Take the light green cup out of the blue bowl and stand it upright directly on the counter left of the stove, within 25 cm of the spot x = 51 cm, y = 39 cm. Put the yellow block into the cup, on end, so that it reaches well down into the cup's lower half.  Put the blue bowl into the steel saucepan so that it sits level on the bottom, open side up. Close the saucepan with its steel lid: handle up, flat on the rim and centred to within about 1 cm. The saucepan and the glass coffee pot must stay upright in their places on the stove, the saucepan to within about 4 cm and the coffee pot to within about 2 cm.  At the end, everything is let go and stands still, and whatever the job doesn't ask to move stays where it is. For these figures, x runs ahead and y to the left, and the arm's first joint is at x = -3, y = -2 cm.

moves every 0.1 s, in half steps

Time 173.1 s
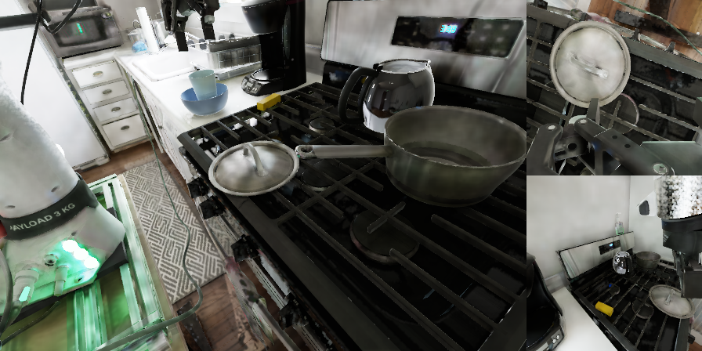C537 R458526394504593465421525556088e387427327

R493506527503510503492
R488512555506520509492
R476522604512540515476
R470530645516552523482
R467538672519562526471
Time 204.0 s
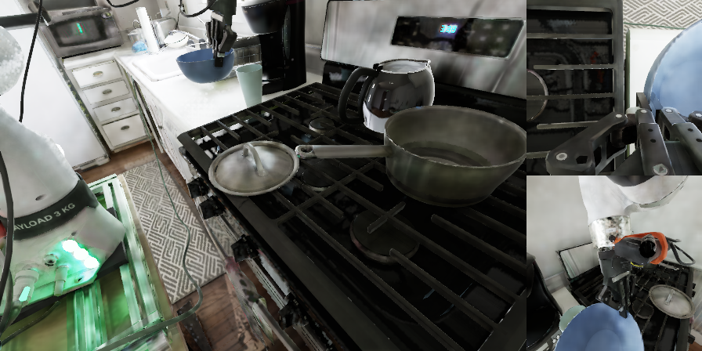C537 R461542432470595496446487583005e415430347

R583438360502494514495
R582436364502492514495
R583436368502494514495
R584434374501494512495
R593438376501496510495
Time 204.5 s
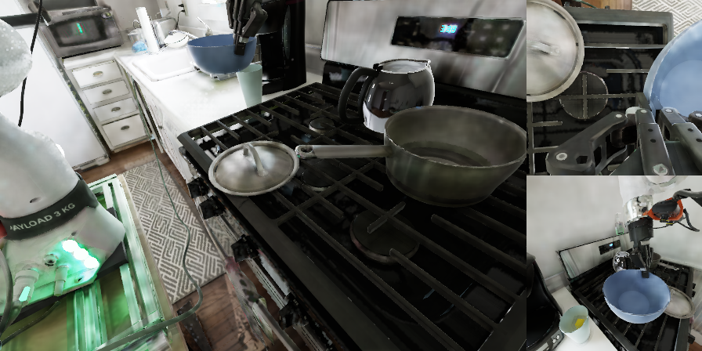C537 R479531405465594496447484583005e412428341

R599444374498496509495
R605452373496500509495
R609458373496502507495
R616468378496504507495
R622476382496506507495
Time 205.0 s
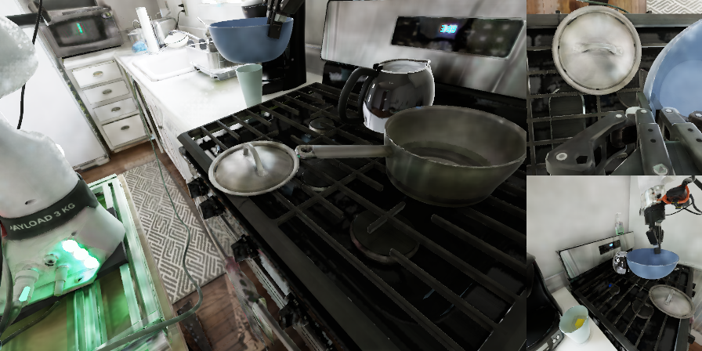C537 R499521380465594495451486586005e416429338

R626486383494510508495
R631494384493512506495
R637502387493516504495
R640508388492518502495
R642516389492522500495
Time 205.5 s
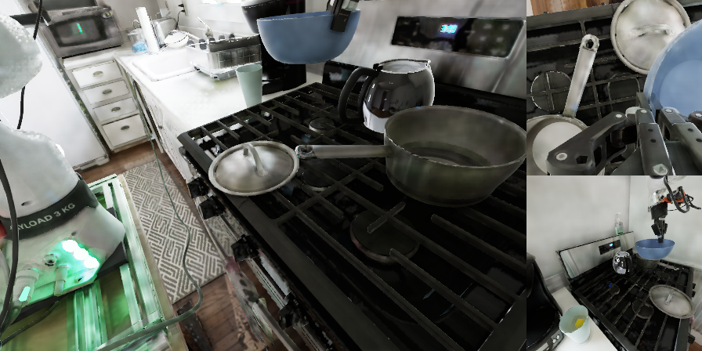C537 R522518357468595494462492592005e430433334

R645522391491524498495
R647528392491528498495
R648530394489532497495
R650534394489532497495
R650536394489534497495
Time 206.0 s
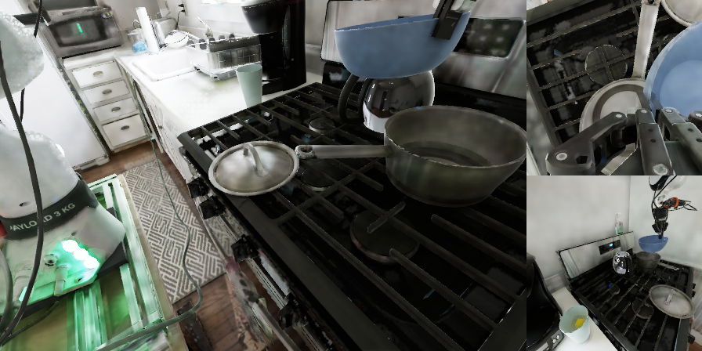C537 R548520335474596494479501598005e447442330

R630546407491530496495
R613558420491526498495
R574568451494516502495
R545572475497510505495
R522556490500504506495
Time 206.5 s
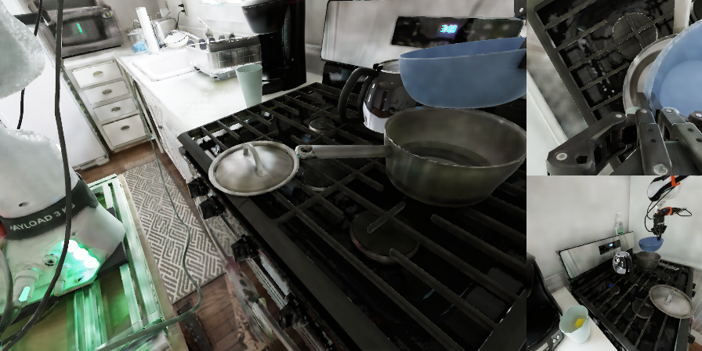C537 R563528324477597493491505599005e460453328

R513538494
R511524495
R509518495
R507518496
R505520495
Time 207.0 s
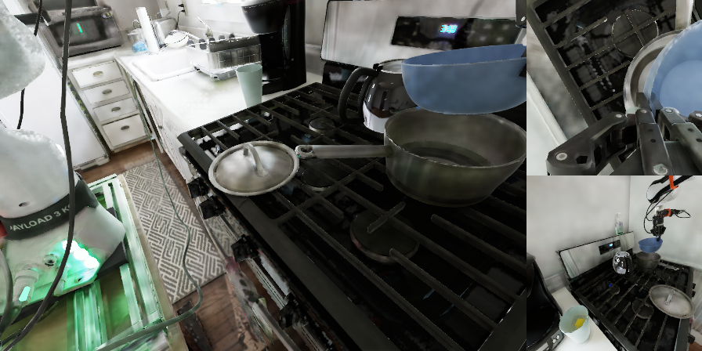C537 R564530324476597493491505599005e462455328

R503520495
R501516498
R500508500
hold
R498494501
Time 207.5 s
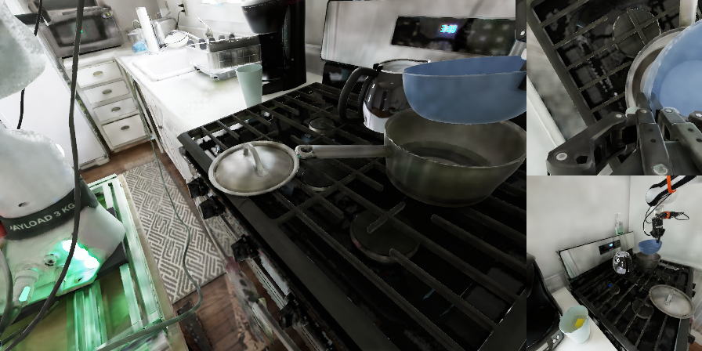C537 R565533323475596493492505600005e463457327

R498494501
R498496501
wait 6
R496524501
R497548503
R499578502
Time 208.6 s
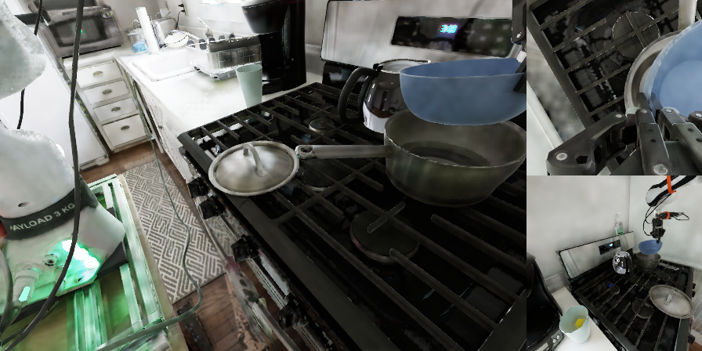C537 R564535323473596493492505600005e464458327

R505598503
R507600502
R506590500
R506574500
R508562498
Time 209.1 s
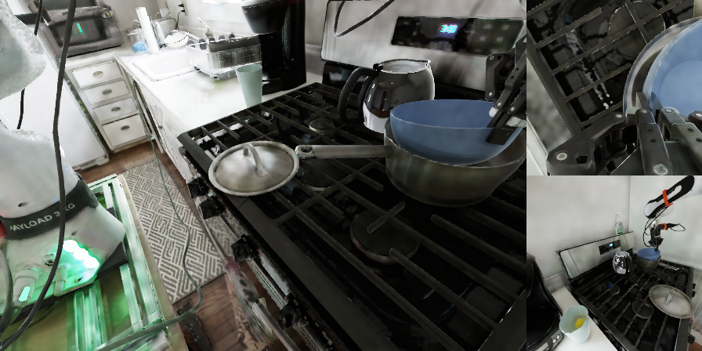C537 R563551324472596493491505600005e465460327

R508552498500500494495
R507550496498500494495
R507536496
R506524498
R506514500
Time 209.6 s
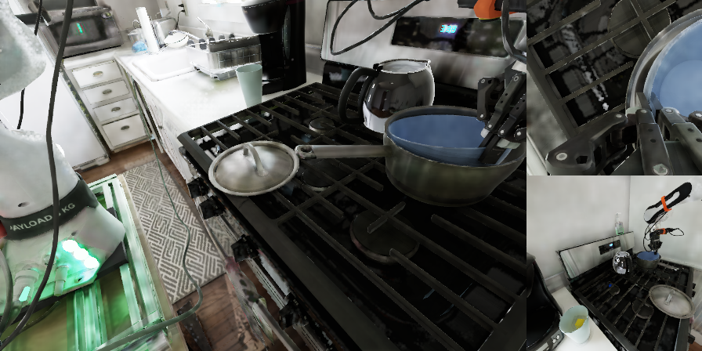C537 R563558324473596493491505600005e466461327

R506508500
R506508500501500496514
R506506500501500496506
R506506498501500496506
R503506497
